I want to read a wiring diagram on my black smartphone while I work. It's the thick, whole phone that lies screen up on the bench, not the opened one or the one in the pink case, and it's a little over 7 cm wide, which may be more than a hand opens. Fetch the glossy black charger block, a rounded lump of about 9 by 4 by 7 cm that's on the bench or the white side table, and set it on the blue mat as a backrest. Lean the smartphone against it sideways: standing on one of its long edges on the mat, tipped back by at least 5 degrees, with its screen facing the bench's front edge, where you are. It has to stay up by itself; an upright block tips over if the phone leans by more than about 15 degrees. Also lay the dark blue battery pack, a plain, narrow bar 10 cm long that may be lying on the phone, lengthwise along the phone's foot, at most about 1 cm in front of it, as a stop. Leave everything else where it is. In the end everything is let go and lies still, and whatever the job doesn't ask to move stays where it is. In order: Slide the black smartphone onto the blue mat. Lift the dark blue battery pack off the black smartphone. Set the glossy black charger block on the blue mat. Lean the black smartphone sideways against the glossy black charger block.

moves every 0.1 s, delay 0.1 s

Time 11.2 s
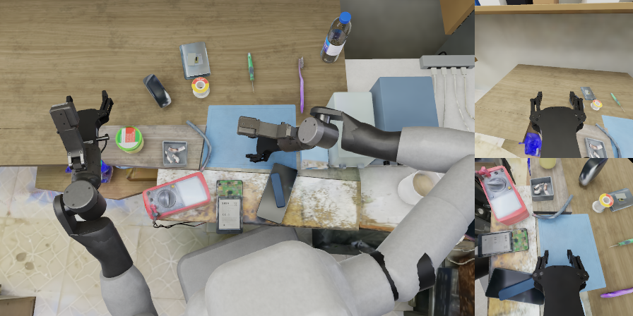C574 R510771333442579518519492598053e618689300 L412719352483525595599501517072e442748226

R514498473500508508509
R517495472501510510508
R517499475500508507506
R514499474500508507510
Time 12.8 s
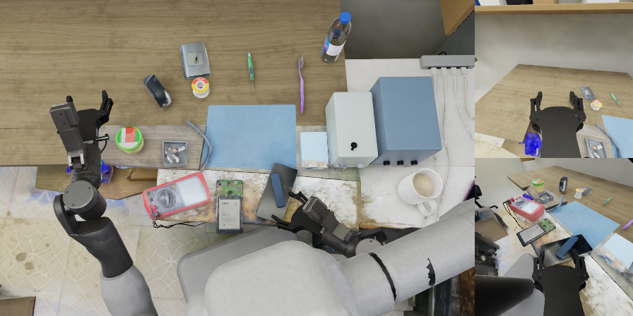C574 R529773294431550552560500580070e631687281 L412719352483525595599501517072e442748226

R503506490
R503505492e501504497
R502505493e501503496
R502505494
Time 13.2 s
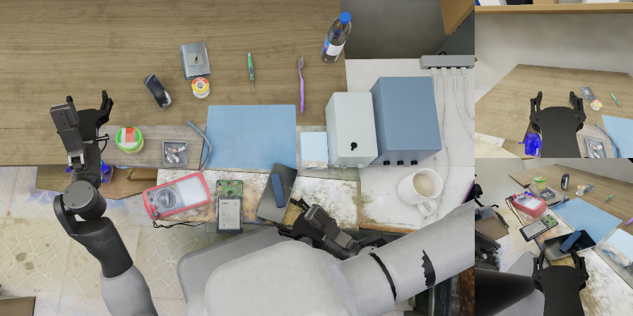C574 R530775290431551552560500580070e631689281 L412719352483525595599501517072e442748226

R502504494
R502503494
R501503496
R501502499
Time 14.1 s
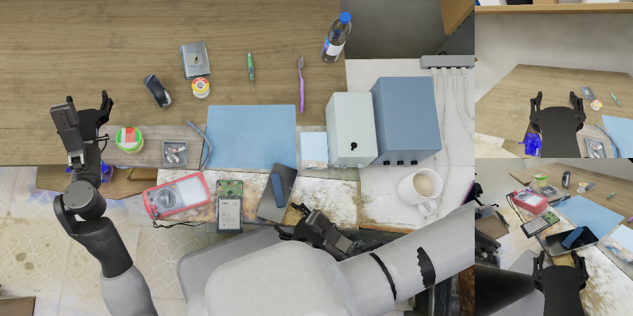C574 R530779288431550552560500580070e630692281 L412719352483525595599501517072e442748226

R498510507
R497505510
R496501512
R496500514500497500500
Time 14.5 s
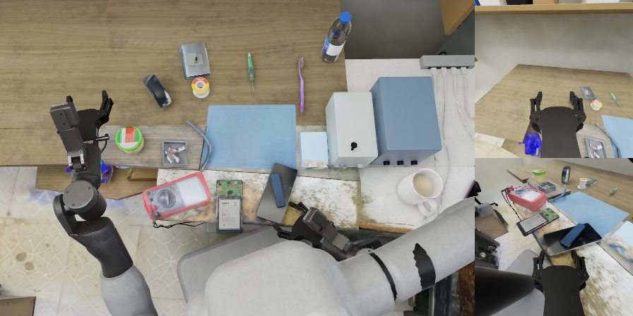C574 R529782291431551551560501580070e629694282 L412719352483525595599501517072e442748226

R498500515499495499500
R501499523500494497500
R500499527500493497500
R500498529500493497500
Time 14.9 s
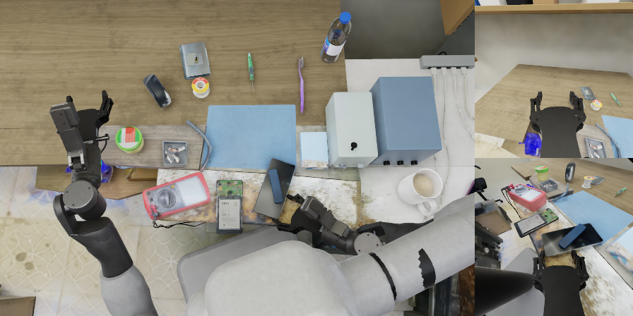C574 R529782297428554543552502585070e631689281 L412719352483525595599501517072e442748226

R501498529500493496500
R501498530500492496500
R501498531500492497500
R502499531500493497500
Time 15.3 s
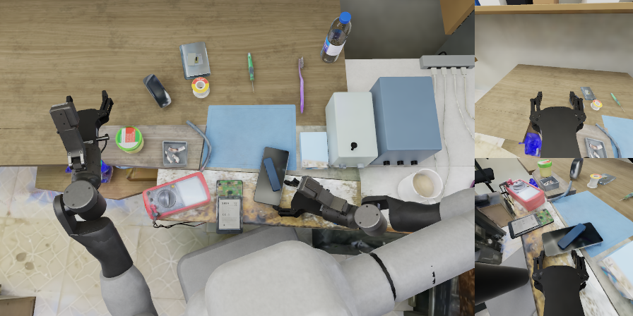C574 R528782307426559532541502591070e632685280 L412719352483525595599501517072e442748226

R503499529500494496500
R502498521501496498500
R502498518501497498500
R502500515500496498500
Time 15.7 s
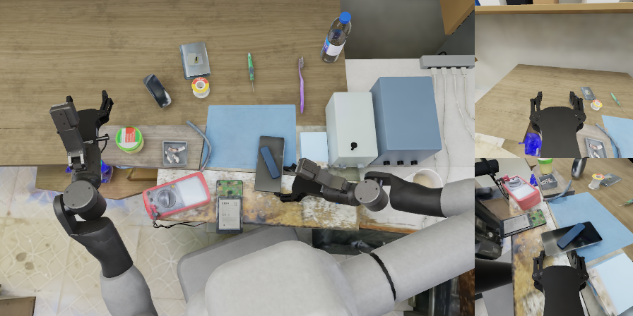C574 R529782314426562526534502594070e632684281 L412719352483525595599501517072e442748226

R501499517501496498500
R501499514500497499500
R500498511
R500499510501499499500
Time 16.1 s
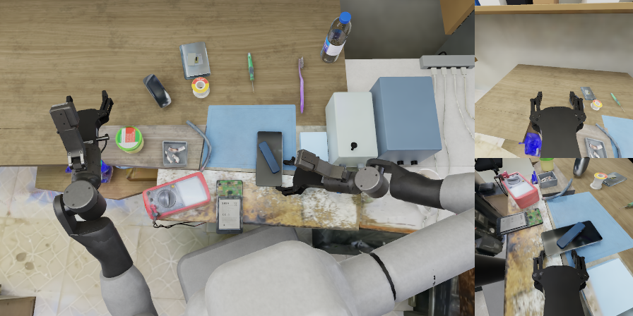C574 R530782319426563522530501595070e631684282 L412719352483525595599501517072e442748226

R500500509500498498500
R500499510500498499500
R500499511501498499500
R500499508
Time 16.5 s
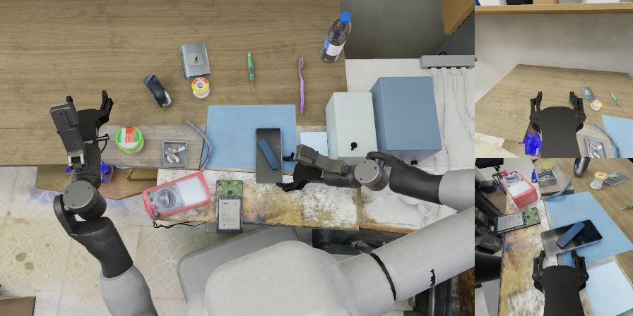C574 R530782321426564520527501596070e631685282 L412719352483525595599501517072e442748226

R500499505
R500499502
R500499502
R500499502
R500499502
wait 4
R501495500500505500500 L509509507496498499500
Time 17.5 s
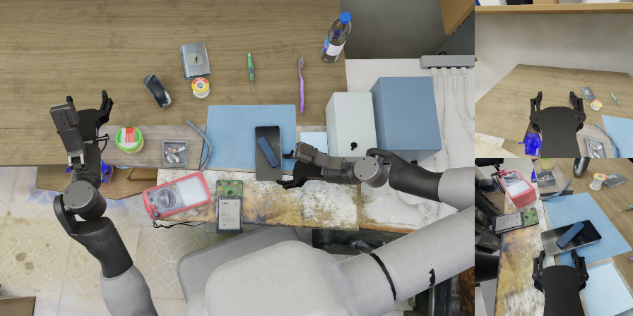C574 R530782322426565520527501596070e631684282 L412719352483525595599501517072e444748227

R502491500499511500500 L519518514492495497500
R501489496499512500500 L527520519492495496500
R500490494499511500500 L527519519492496496500
R499490495498512500500 L526521519491496496500e515495522
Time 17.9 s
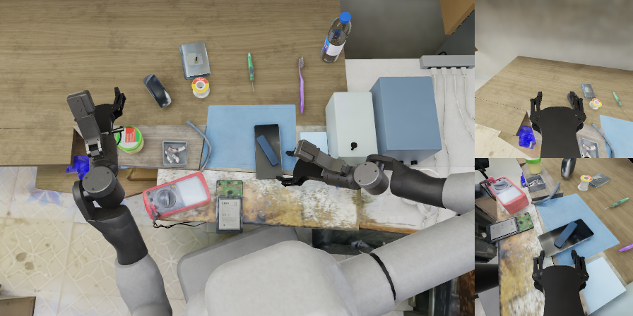C574 R531777324431565533542500591070e632682280 L420728358477537590597500525072e451748234

R499491496498512500500 L525519519492495496500e513494521
R495491499499511500500 L525519519492495497500
R493492502499511500500 L527520519491496496500
R490492503498511500500 L526520518491496496500
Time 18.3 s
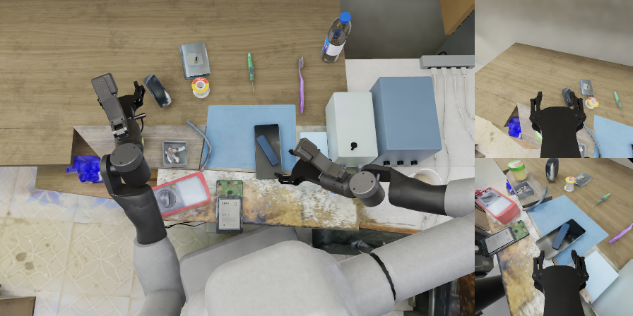C574 R530774325438565544558500581070e632682280 L429737365472550582594498533072e457745243

R488492506499512500500 L524521518491495496500
R485491509500512500500 L524523518490495497500
R485492507499510501500 L520519517492496498500
R486494507499511501492 L515519515492495498495
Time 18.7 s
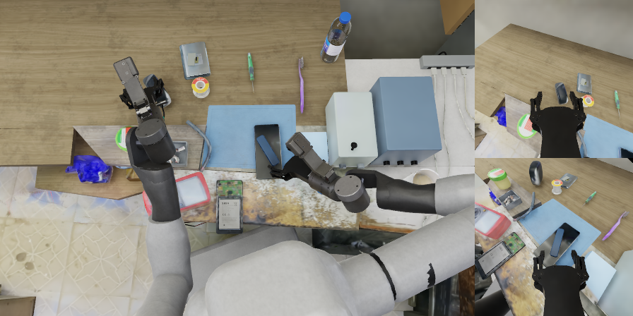C574 R526771329448566553572500570070e629687285 L438746371470561573592498540072e460741252

R489498507499512500492 L510520513491495497495
R488498505500509501494 L508518512492496498500
R492499502500505501500 L504509508495497499500
R495502501499505500482 L503508506496498499494
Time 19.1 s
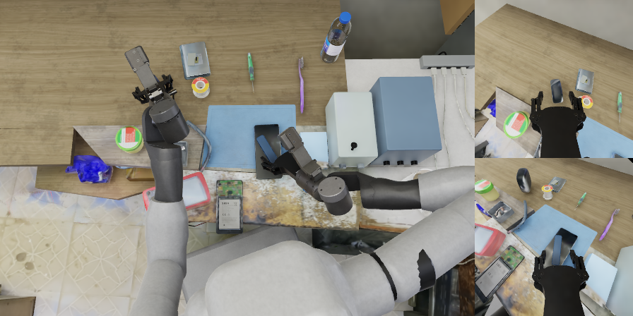C574 R522770332455566560580500560063e625693290 L441753375468570563589499546068e458736259

R497504502499506500483 L502509506496498499494e492491510
R496503501499505500489 L502510505496498499500
R497503501499505500500 L500507504497498500500
R497503501499504500500 L501506503497498499500
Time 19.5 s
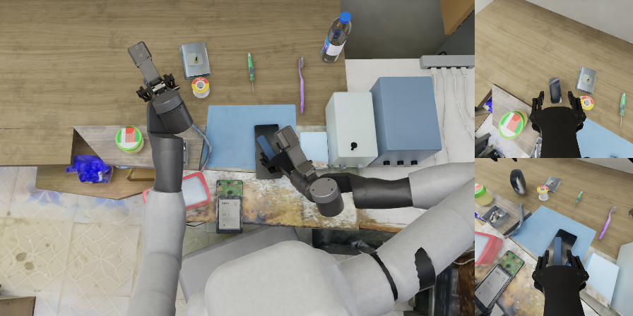C574 R521771334461567563585500553046e622696293 L442757377467574559587500549063e456733262

R498503500499503500500 L502506503497498499500e490492508
R498503500499504500500e496510500 L502506504e487492508
R498503500499504500500e496511501 L498505504498499501500
R498503499 L499504502
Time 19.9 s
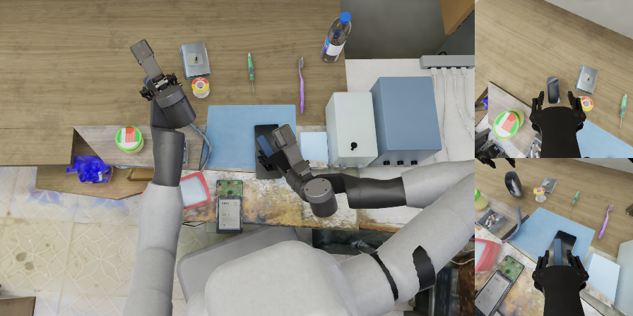C574 R520771335464567565587500548046e621699295 L443760378467576555586501551063e454730265

R500502499
R501502498 Le495497502
R501502498 Le495497502
R500502498 L498499500
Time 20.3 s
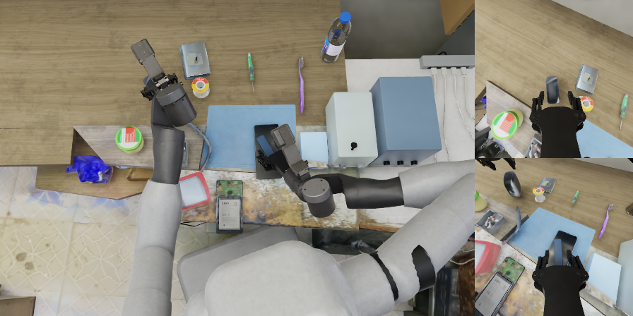C574 R520771335464567565588500548046e620700295 L443760379467577555586500551063e453730265

R501502498
R501502498
hold
hold
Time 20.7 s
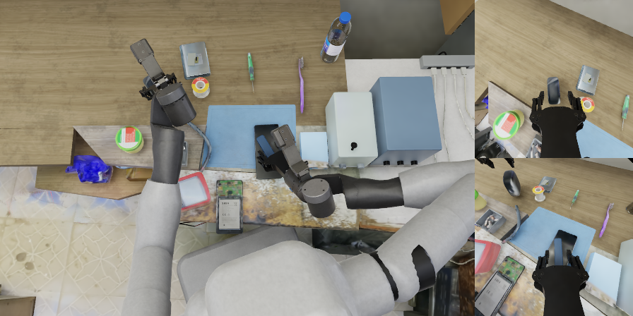C574 R520772335464567565588500548046e620700295 L443760378467577555586501551063e453730265

hold
hold
hold
R499505502 L494508502499495500500
R499509504500498500500 L489516504499490500500
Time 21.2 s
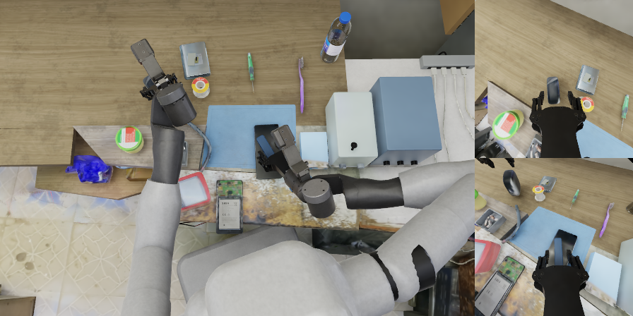C574 R520772335465568565588500548046e620700295 L442761379465577554584501554063e453729266

R499510503 L492520505500493500500
R501508502 L496518505
R500507500 L498515503e488496502
R499505500 L497511502e486495502
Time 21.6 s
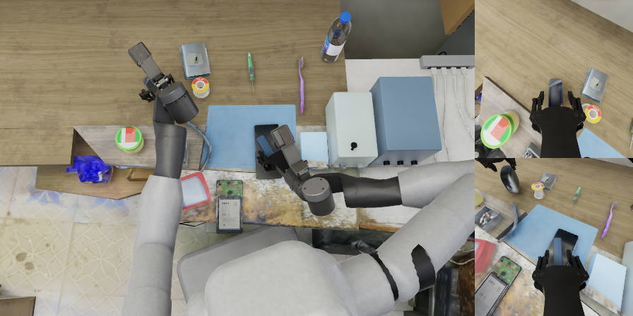C574 R520776336464567564587500549046e619701295 L441769381463577552581499559063e452727268

R499504500 L495507502
R499503500 L499506502
R499503500500500501493 L499506502500501500493
R499503500500500501493 L499507503500501500493
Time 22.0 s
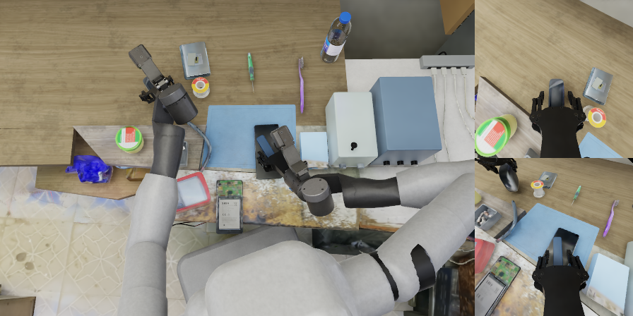C574 R520777336463567564587501549044e619702295 L439772381462577552581501558061e449726268

R500504500 L498507502500500500495e491494503
R499503499 L498506502e490494503
R499502499500500500460 L496501501500500502460
R499501500500500500460 L500500501500500500460
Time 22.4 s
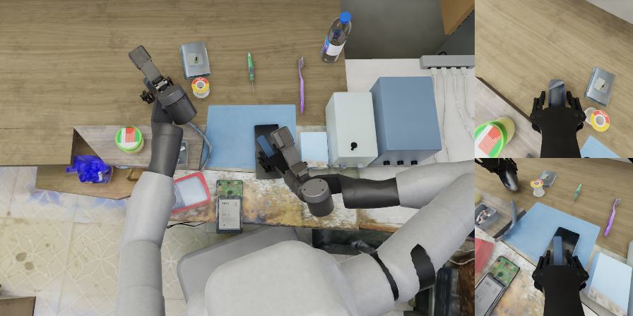C574 R520778335463567564587501549026e619702295 L438774382462577551581501559044e447725269

R500500501501500500473 L501500501500500500460
R500500500500500500477 L501500500500500500462
R500500500500500500477 L501500500500500500462
R500500500500500500477 L501500500500501500462
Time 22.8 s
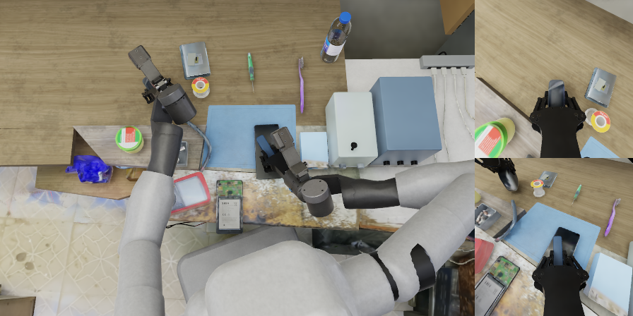C574 R520778336463567564587501549023e619702295 L438774382462577551581501559039e447725269

hold
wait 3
R498494500500492500490
R496488500500483500490
R496485504501481500490
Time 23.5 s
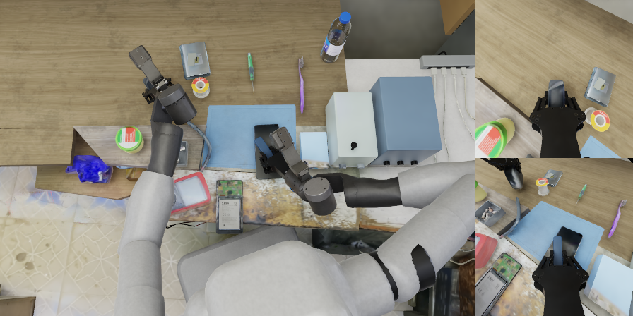C574 R519777334455568558580502560023e621699294 L439774382462577552581501558039e447725269

R493485506501481500490
R486489508502481500490
R481492511502482500490
R476496509501482500490
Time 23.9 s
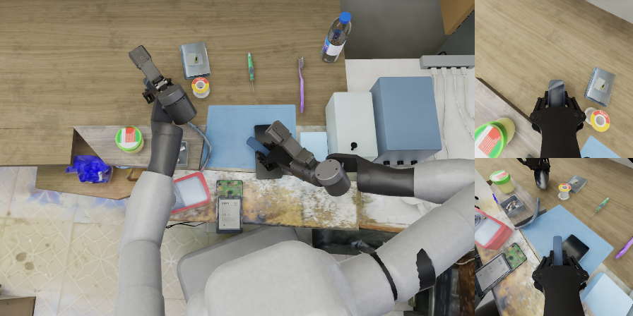C574 R513774335440568543559502580023e623694293 L439774382462577552581501558039e447725269

R473496510502481500490
R474499510501481500490
R478501510501483500490
R487501509502490500490
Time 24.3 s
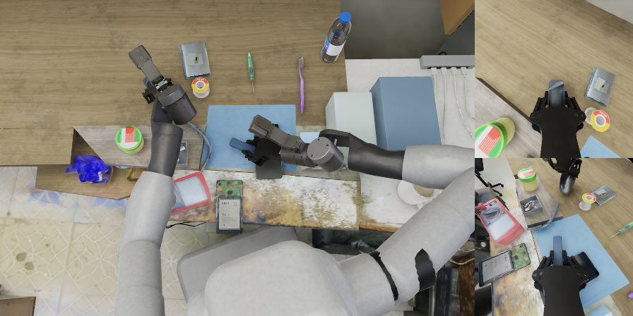C574 R503774337431568525535502594023e619695298 L439774382462577552581501558039e447725269

R490503506501490500490e492507506
R490505502500488500490e491508506
R491505504500490501490
R495503503500494501490
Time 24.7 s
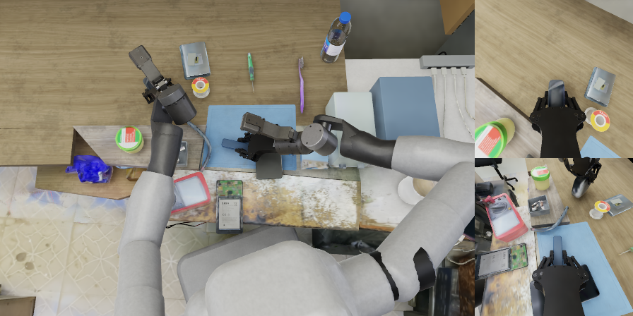C574 R499776337427567514520501598023e615698302 L439774382462577552581501558039e447725269

R496502504501495500490
R495503502501493500490
R494503502501492500490
R494503503501492500490
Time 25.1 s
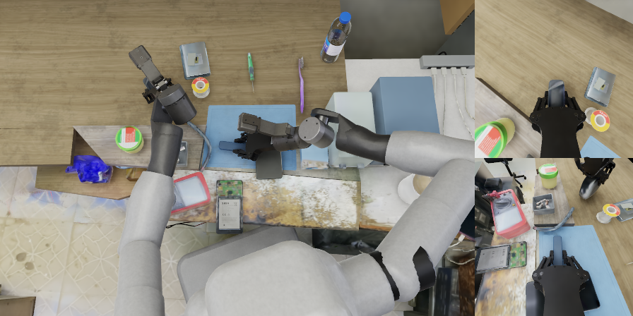C574 R498778337427568507510501599023e612699304 L439774382462577552581501558039e447725269

R494503503501492501490
R496501503500496501490
R499500503
R499498502
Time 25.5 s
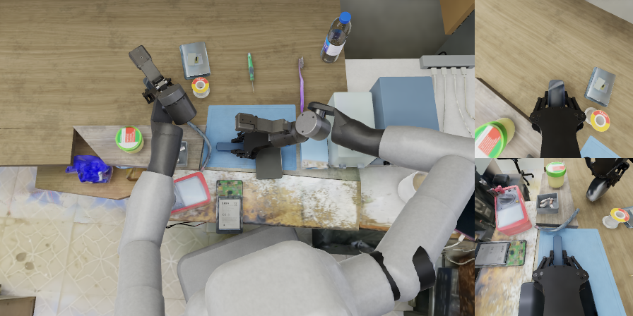C574 R496779338426567502504501600023e609700306 L439774382462577552581501558039e447725269

R499498502
R499498501
R499498501
R499498501
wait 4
R498503500
R495507500
R496509500
R498509499
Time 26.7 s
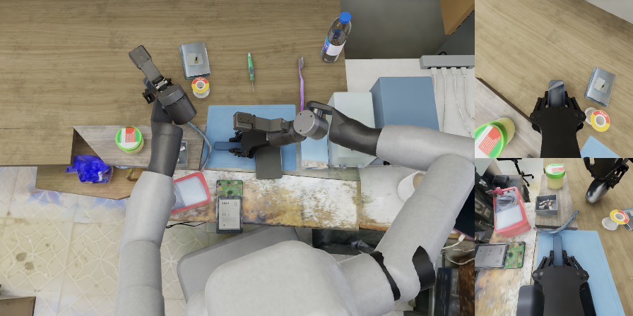C574 R494780339425566502503501600023e608700307 L439774382462577552581501558039e447725269

R501506499500500499514 Le494496502
R501504499500500499513 Le494496502
R501503499500500499510
R501503499
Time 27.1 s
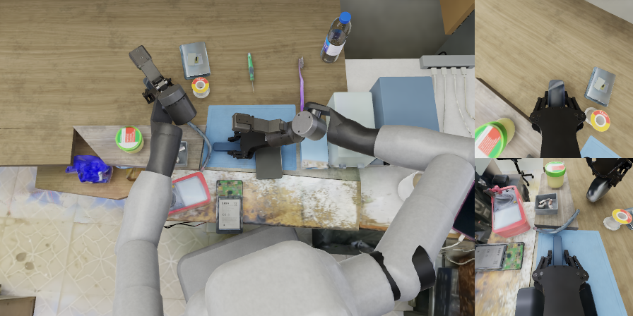C574 R494781338426567502503501600034e607701307 L438774382462577552582501558039e446724269

R502503499
R502502499
R501502500
R501494500500500500507
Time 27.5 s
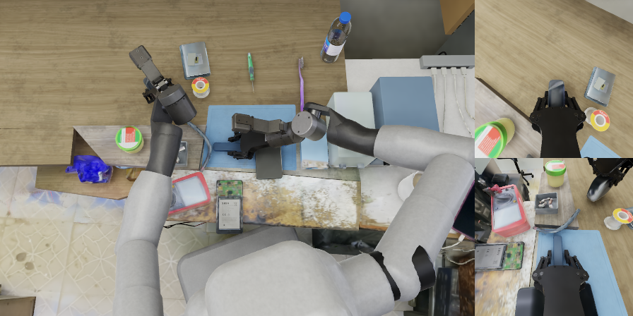C574 R494781338426567502503501600034e608701307 L439774382463577552582501558039e445724269

R501487500500500500507
R503483500499508501508
R504483501498516501505
R508487496496518500506
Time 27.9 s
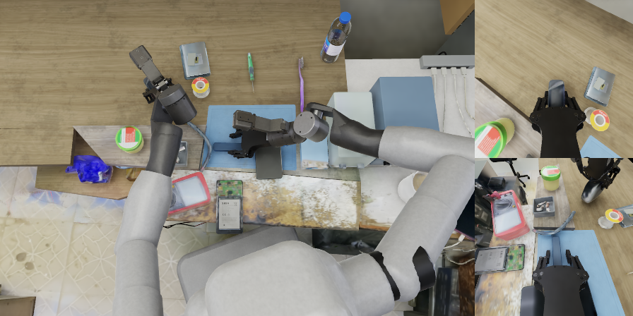C574 R496776339427567510516502599043e611699305 L439774382463577552582501558039e445724269

R508489494496517501500 Le493495502
R510492494497517501506 Le492494503
R512496493496517501500
R513497492496517501506
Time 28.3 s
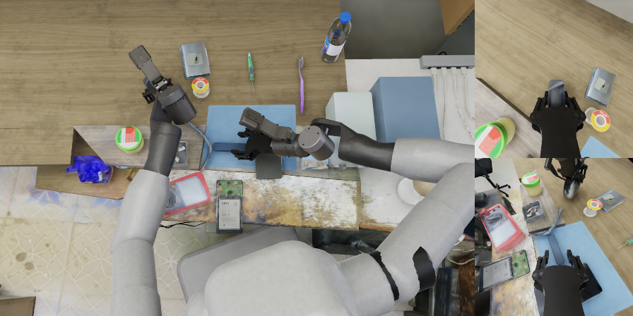C574 R500773338431568526541507591050e616698300 L438774382462577552581501558039e443723269

R514498493497518501500
R513498493496518501506 L505487497500505500490
R514498492496518501500 L509473494500510500490
R513497493497517501506e506506490 L517470492501511500490e480501492
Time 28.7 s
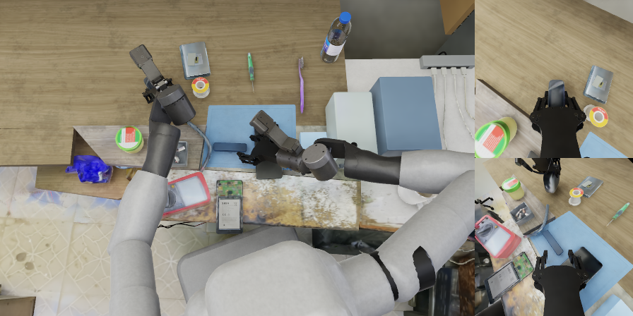C574 R506773337440569541564511576056e620699296 L440769381466577554585502552039e441723268

R512498493496515501500e504507491 L524475489501510499490e484502492
R507499495497511501500 L519484491500508500490
R507499496498510501500 L522488491500507500490
R508499496498511501500 L528491487500508500490
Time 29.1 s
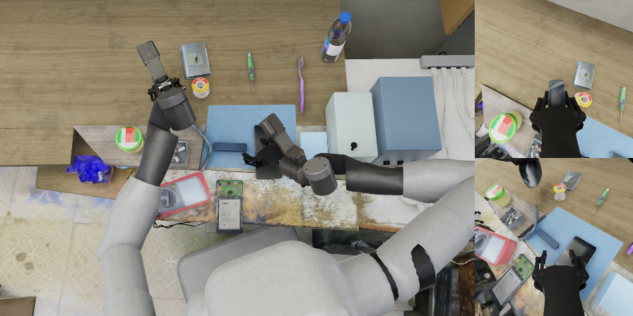C574 R511773335448570549577514562060e621700293 L448761377472577558591501542039e437725266

R508498495497511501500 L535490485500509500490
R503498496498506501500 L522495490500505500490
R503499497499507501505 L523498492500505500490
R507500497498510500505 L531498489499507500490
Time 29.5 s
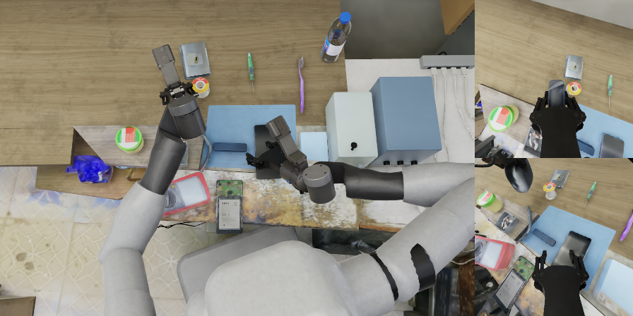C574 R514772335455571554585515551061e621702293 L457758373477576560594502535039e437727264

R507500494497511500500 L540497487499509499490e501501500
R504499497499507501500 L527498491500506499490e497498501
R503500496498507501500 L525500493500506500490
R507501497498510501500 L530501492500507501490
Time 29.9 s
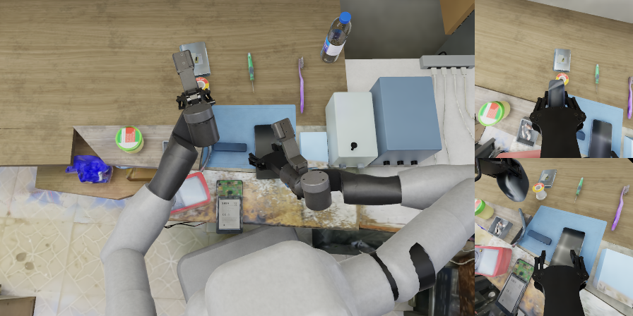C574 R517773333463573558591516538064e620704293 L469757369483577562597501526039e439727264

R507501495498511501500 L540502490500508500490
R505501496498508501500 L529503492500506500490
R504501496498508501500 L527505493500506500490e499496504
R508501497498511501500 L532507492499508500490e499495505
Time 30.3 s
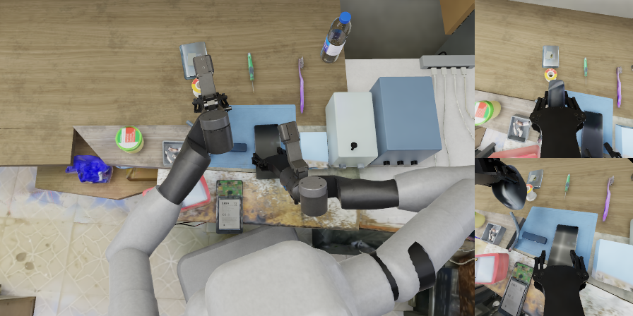C574 R520773333471574561595518525064e618707293 L481758366488577563599501517039e441728264

R507501495497512501500 L535506492499509500490
R508502495497513501500 L531510493500509500490
R508502495497512501500 L525515494500509500490
R507502495498510501500 L518516494499508500490
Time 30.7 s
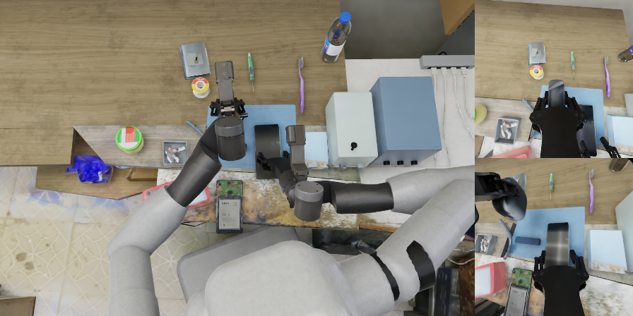C574 R524774331482576562598519506064e616710293 L494761364497576564600500504039e441727265

R503500497499506501500e497509497 L510512496499505500490e492494503
L505512497499504501490e491493503
L504511498500504501490
L504511498500504501490
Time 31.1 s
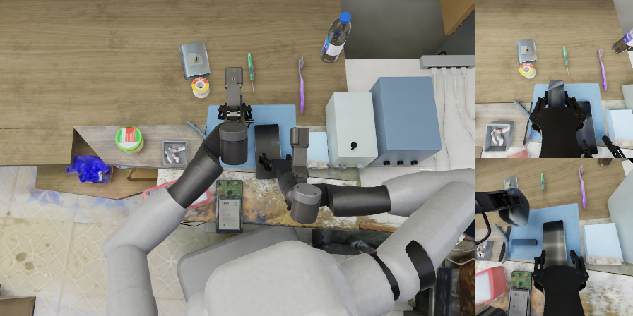C574 R525774330484576563598519501064e615712292 L497765363501577564600501498039e440726266

L503510497499503500490
L503510497499503500490
L503509498
L503510497499503501490e494494503
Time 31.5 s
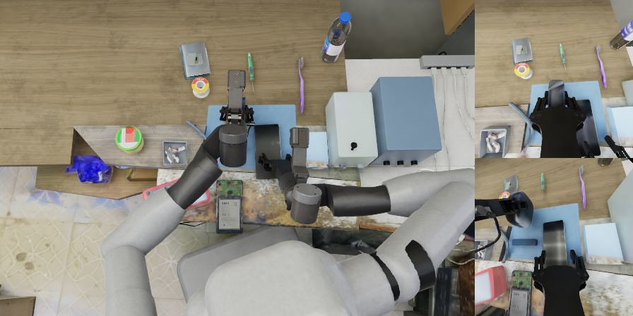C574 R525774330484576563598520501064e615712292 L499768363504577564600501494039e439726265

L503509498e493493503
L500505499
L499502499
L500502498
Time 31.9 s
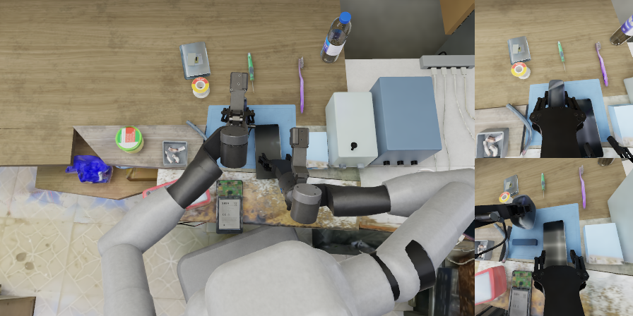C574 R525774330484576563598520501064e615712292 L499770363504577564600501492039e438725266

L500502498
L500502498
hold
hold
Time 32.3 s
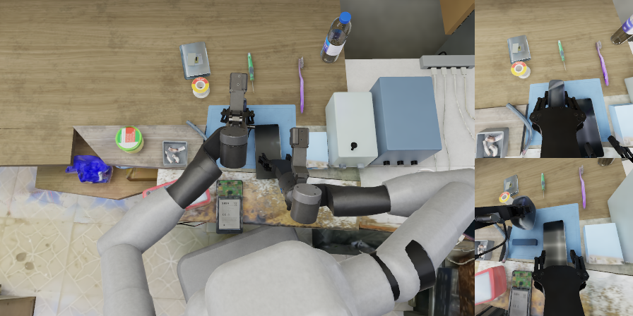C574 R525774330484576563598520501064e615712292 L499770363504577564600501492039e437725266

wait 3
L500504502
L499509505
L498510504
L499508501
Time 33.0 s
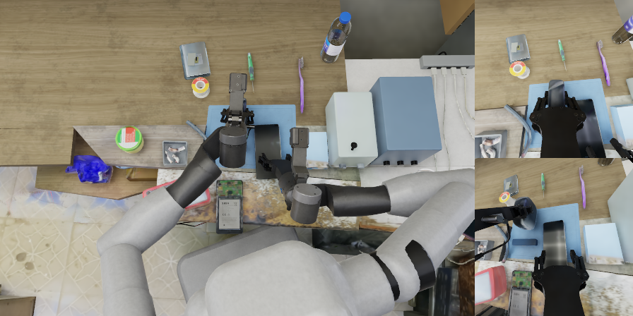C574 R525774330484576563598520501064e615712292 L499773364504577563600501492039e437724266

L501506500
L500505500
L500504499500500500522
L501502499500500500522
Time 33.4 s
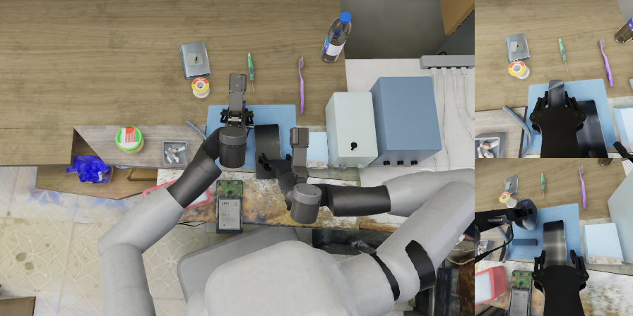C574 R525774330484576563598520501064e615712292 L499774364504577564600501492040e437724266

L501502499500500500519e498497501
L500502499500500500505e498497501
L499502500
hold
